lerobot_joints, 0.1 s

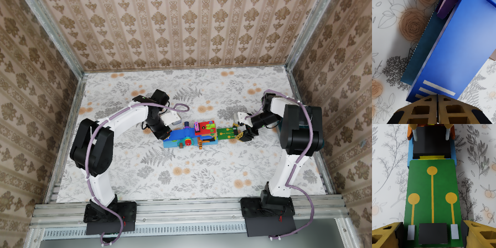R joints -9 113 67 -54 -46 -103, 319 -224 51, -2 72 -69, 100 3 0, 53. L joints -33 108 78 -53 12 27, 303 92 69, -1 -23 -97, -84 -53 14, 0. Camera -138 -9 939, 49 1 -87, -3 -100 -2
{"right_j1.pos": -9.3, "right_j2.pos": 113.0, "right_j3.pos": 67.4, "right_j4.pos": -53.6, "right_j5.pos": -46.2, "right_j6.pos": -102.9, "right_grip.pos": 57, "left_j1.pos": -32.6, "left_j2.pos": 107.8, "left_j3.pos": 77.6, "left_j4.pos": -53.0, "left_j5.pos": 12.0, "left_j6.pos": 27.3, "left_grip.pos": 0}

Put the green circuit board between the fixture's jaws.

{"right_j1.pos": -7.6, "right_j2.pos": 112.1, "right_j3.pos": 66.5, "right_j4.pos": -50.8, "right_j5.pos": -46.1, "right_j6.pos": -99.6, "right_grip.pos": 43, "left_j1.pos": -32.7, "left_j2.pos": 109.7, "left_j3.pos": 74.9, "left_j4.pos": -52.8, "left_j5.pos": 9.9, "left_j6.pos": 27.3, "left_grip.pos": 0}
